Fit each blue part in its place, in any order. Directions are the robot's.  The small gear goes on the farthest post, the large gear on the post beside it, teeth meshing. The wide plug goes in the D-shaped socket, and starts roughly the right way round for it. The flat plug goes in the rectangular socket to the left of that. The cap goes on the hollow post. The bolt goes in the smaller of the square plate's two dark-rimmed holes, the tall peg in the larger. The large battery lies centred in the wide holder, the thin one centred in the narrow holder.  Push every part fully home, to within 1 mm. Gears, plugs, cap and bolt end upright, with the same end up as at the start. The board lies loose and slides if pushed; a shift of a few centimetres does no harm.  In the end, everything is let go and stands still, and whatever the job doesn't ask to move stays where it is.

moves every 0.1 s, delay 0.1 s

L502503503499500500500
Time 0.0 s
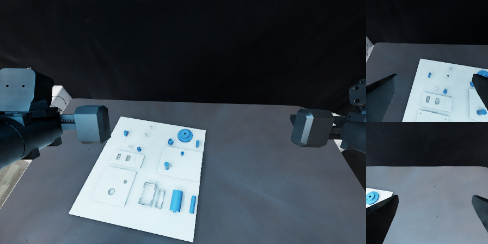C554 R571566301497562578600503501087 L445565301498563578600500502087

L509511512497502499500
L519523523493503498500
L528535531490505498500
L538546536488506498500
L544555537487506499500
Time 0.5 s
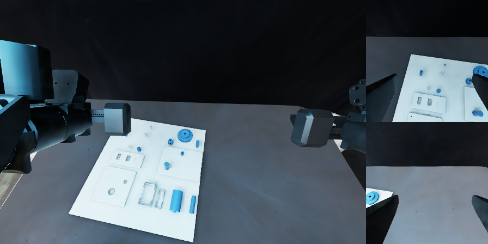C554 R571566301497562578600503501087 L458582314505574567600498495087

L551564533486506500500
L553569526486506501500
L553571518487506502500
L549567510488506502500
L543558504490505502500
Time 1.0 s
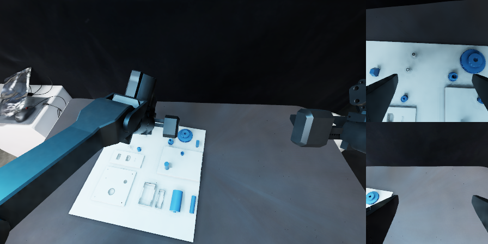C554 R571566301497562578600503501087 L483616323509588547599499484087

L531545500492503502500
L519528499496502502500
L507511500
L501502501
hold
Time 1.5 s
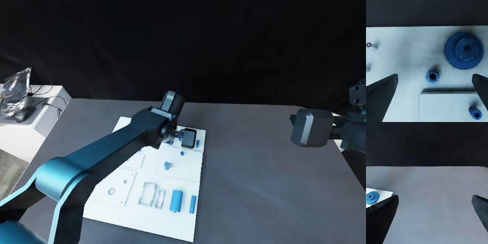C554 R571566301497562578600503501087 L490626323508590542598500482087

hold
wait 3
L500503500500500500460
L500506500500499500460
L500507501500500500460
L500507500499500500479
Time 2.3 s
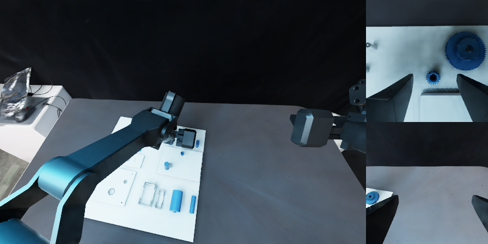C554 R571566301497562578600503501087 L490628323507590543598500482029

L500506499
L500505499
L500505500
L500505500
L500505500
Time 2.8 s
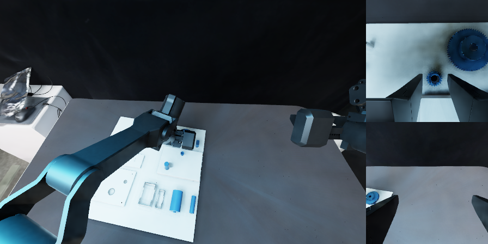C554 R571566301497562578600503501087 L489630324507590542598500483029

L500505500
L500505499
L501505499
L500504499
L501504499
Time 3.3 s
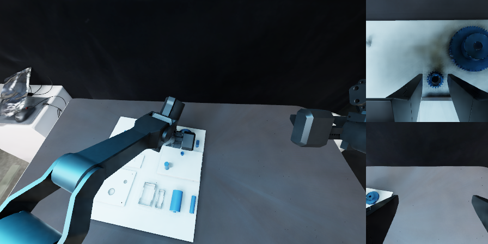C554 R571566301497562578600503501087 L489632324507590542599500483029

L501505499
L500503500
L499501500500500499471
L499500500500500499471
L499501499500500500485
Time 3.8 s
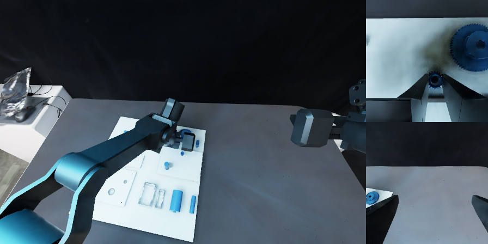C554 R571566301497562578600503501087 L489634324508590542599500483012

L500501499500500500489
L501501499500500500489
L500500500500500500489
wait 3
L500495500
L500489499
L500482500
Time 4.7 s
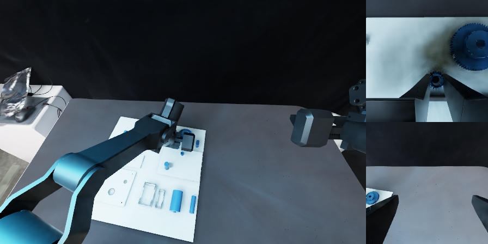C554 R571566301497562578600503501087 L489632323508591542599500483012

L500478501
L500487501
L500495501
hold
hold
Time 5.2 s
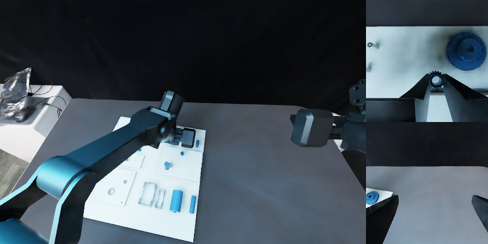C554 R571566301497562578600503501087 L489627324508590542599500483012

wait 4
L489499512
L460499535
L432500551
L436500542501500501490
L469502518
L495501503
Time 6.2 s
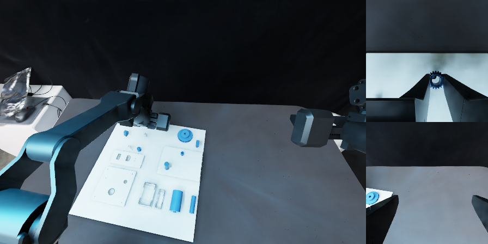C554 R571566301497562578600503501087 L466627340507590543599501483012

L502500500
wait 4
L500502500
L501504500
L501505500499499500490
L500505500
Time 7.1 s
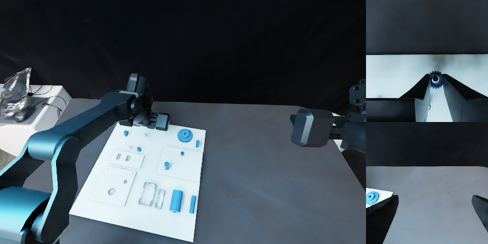C554 R571566301497562578600503501087 L467628340507590542599500483012

L500504500
L500505500
L500504500
L500504500
L500505500
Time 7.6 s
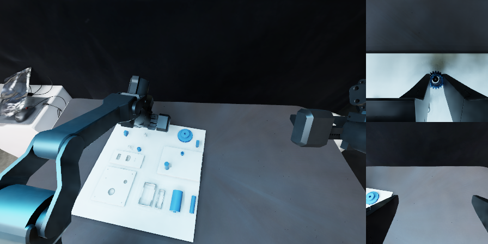C554 R571566301497562578600503501087 L467630340507590542599500483012

L499505500
L500505499
L499506499
L500505500
L500506500
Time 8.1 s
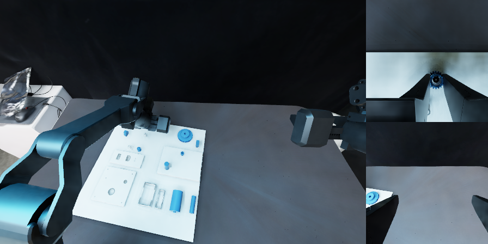C554 R571566301497562578600503501087 L467632340507590542599500483012

L500506500
L500506500
L500505500
L499504499
hold
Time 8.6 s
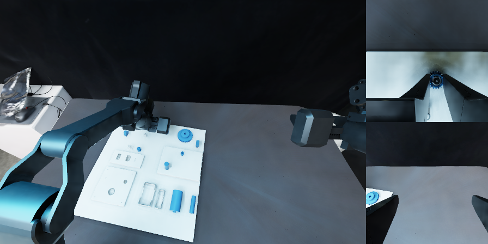C554 R571566301497562578600503501087 L467634340507590542599500483012

hold
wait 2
L500501499500500500514
L499500500500500500514
L500499500500500500513
hold
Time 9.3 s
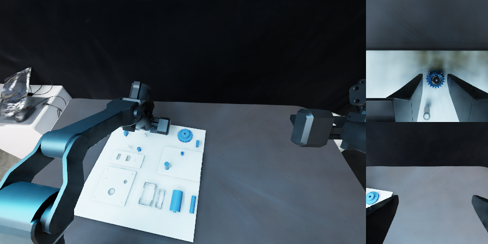C554 R571566301497562578600503501087 L467635339507591542599500483025

L501494501
L501490501
L501484502501500500524
L500483501501500500524
L500487502501500500512
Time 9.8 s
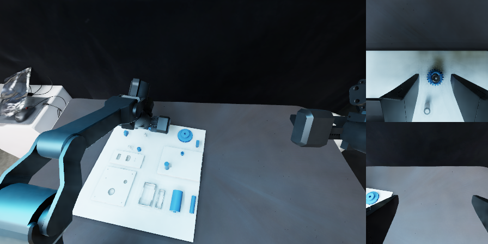C554 R571566301497562578600503501087 L467630339507591541599500483051

L500494502
L501497501
hold
L500498502
L500498502
hold
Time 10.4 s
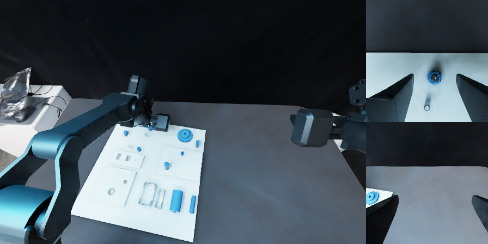C554 R571566301497562578600503501087 L467629340507591542599500483049

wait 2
L511500499
L539501495499500499500
L570501489497500499500
L586502482497501500500
L580501478
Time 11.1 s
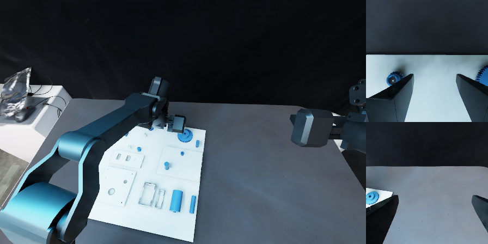C554 R571566301497562578600503501087 L495629335508592540598499482049

L553501482
L522500492
L503500499
hold
hold
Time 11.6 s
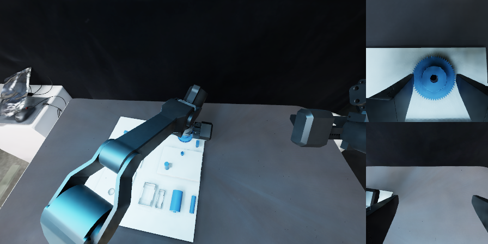C554 R571566301497562578600503501087 L504629332507592540599500483049

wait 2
L500503500
L500504500
L500505500
L500505500
L500505499499500500500
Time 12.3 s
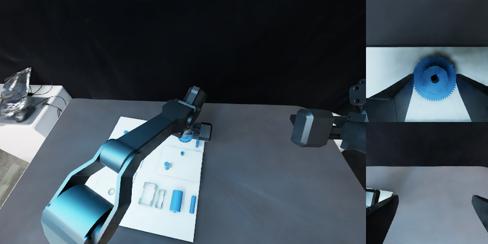C554 R571566301497562578600503501087 L504631331507592540599500483049

L501504500
L500505500
L501503500
L500504500
L500504500
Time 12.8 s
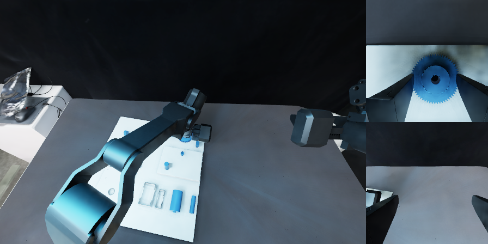C554 R571566301497562578600503501087 L504633331507592539599500483049

L500503500
L500502500500500499460
L500500500500500499460
L499500500500500500467
L500500500500500500472
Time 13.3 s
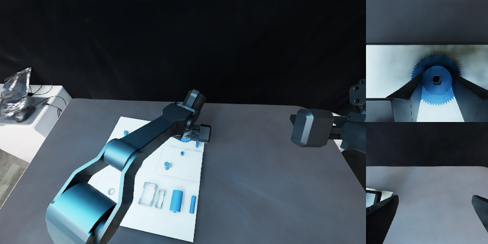C554 R571566301497562578600503501087 L504634332507592539599500483029

L501500499500500500472
L500500500500500500472
L499495500
L500491500
L501486500
L500484500
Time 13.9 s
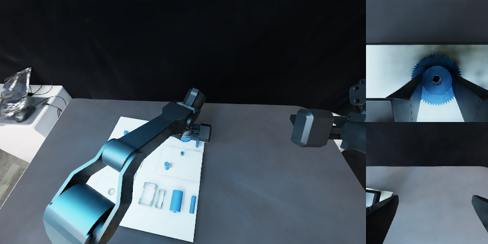C554 R571566301497562578600503501087 L504631331507592539599500483029

L500489500
L500496500
hold
hold
L488499503
L456497506
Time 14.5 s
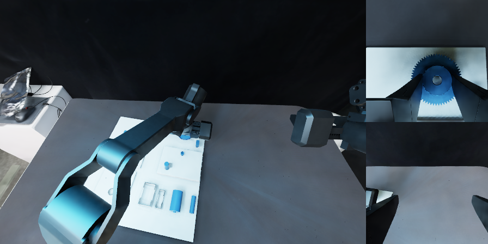C554 R571566301497562578600503501087 L503628331507592539599500483029

L421496506500499500490
L403498500500498501490
L411498493
L441498491
L476500494
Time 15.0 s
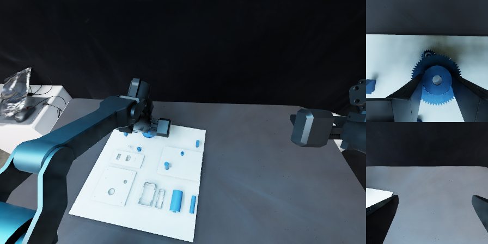C554 R571566301497562578600503501087 L463627331506592539599500484029

L496500498
hold
hold
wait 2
L500502500500499500490
L500504500
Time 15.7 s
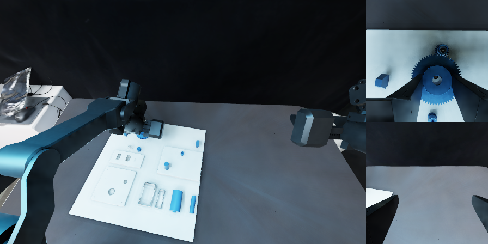C554 R571566301497562578600503501087 L463627331507592539599499485029

L501505500500498500490
L500504500
L500504500
L500505499
L500506499
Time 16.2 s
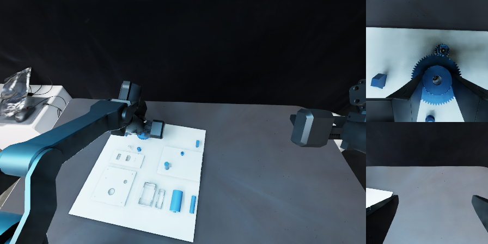C554 R571566301497562578600503501087 L463629331506592540599499487029

L500503500
L500503500
L500503501
L500505500
L500506499
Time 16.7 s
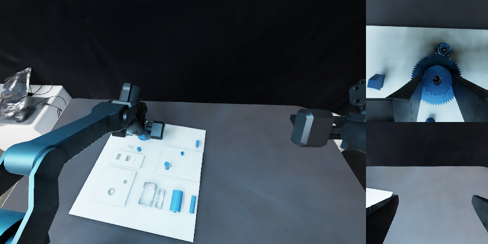C554 R571566301497562578600503501087 L463630331506592539599499487029

L500505500
L500506500
L500505500
L500506499
L500506499
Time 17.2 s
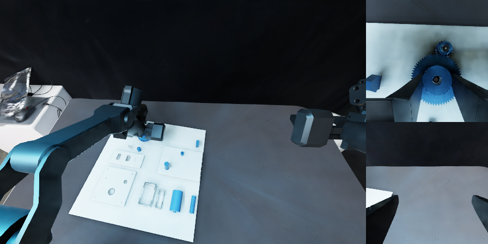C554 R571566301497562578600503501087 L463633331506592540599499487029

L500506500
L500503500
L500503499
hold
hold
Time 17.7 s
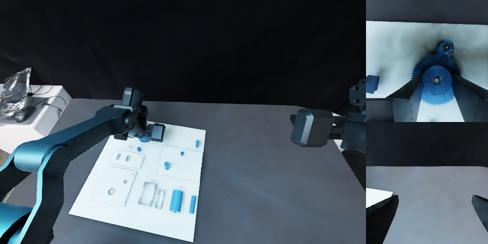C554 R571566301497562578600503501087 L463634331506592540599499487029

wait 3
L500500500500500500514
L501500499499500500514
L500498500500500500513
L500498501
L500494500
L500489501
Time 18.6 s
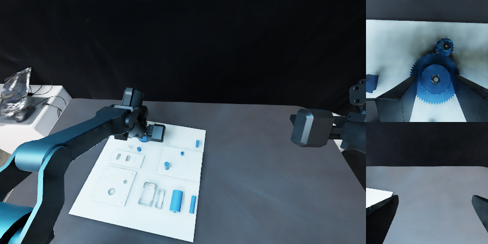C554 R571566301497562578600503501087 L463634330506592539599499486040

L500483501
L500478501
L500485501
L500494501
hold
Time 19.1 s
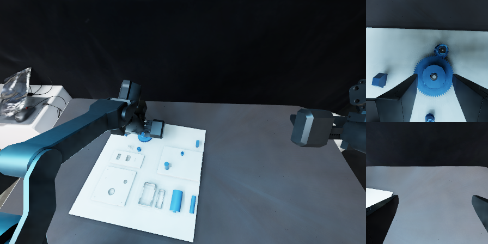C554 R571566301497562578600503501087 L463627330506592539599499486040

hold
L500498501
hold
L488500502499501500500
L461501505496504501500
L440503504493506502500
L448502501495506501500
L475500499498503500500
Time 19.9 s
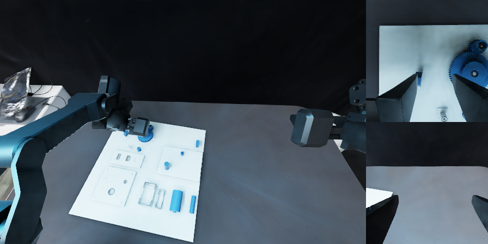C554 R571566301497562578600503501087 L444628332507594533598500480040

L497500500
L502501500
hold
hold
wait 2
L501503500500502500484
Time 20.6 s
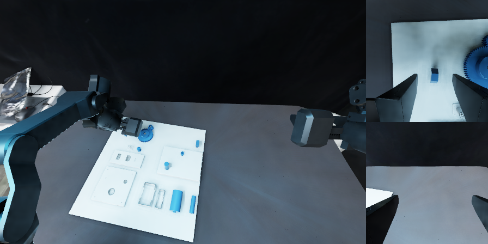C554 R571566301497562578600503501087 L444628332508594532598499479035

L500505500500503500484
L500504500500503500493
L499503500500502500507
L500504500
L500505500
